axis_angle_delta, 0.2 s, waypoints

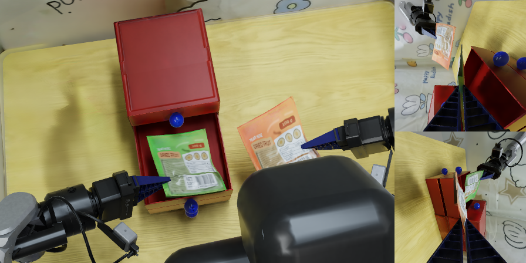R 250 -153 229, 2 91 -41, 11 40 91, 7. L 247 130 200, 10 -96 -28, -34 23 -91, 7. Camera 48 109 1266, 26 -6 -96, -21 -98 0

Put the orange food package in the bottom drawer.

right position: 0.0 0.0 -0.1; rotation: 0.28 0.91 -0.29 0.7; gripper: 0.0
left position: 3.1 -0.8 -2.6; rotation: 0.81 0.35 0.47 7.4; gripper: 0.0
